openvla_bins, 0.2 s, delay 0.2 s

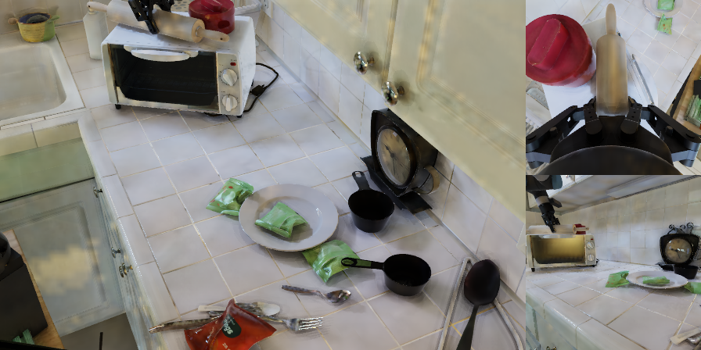R -260 -388 1575, 30 84 45, -51 54 -67, 55. Camera 903, -1 -78 -62

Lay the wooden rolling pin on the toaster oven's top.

128 128 128 128 128 128 234
